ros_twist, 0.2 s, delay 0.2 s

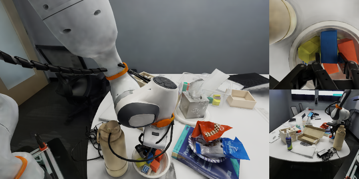R 366 -144 73, -6 8 -100, 98 -19 -7, 37. Camera 113 -340 587, 58 62 -53, 72 -70 -3

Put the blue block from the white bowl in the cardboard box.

twist: {linear: {x: -0.001, y: 0.000, z: 0.009}, angular: {x: 0.00, y: 0.00, z: 0.02}}
gripper: {position: 0.000}
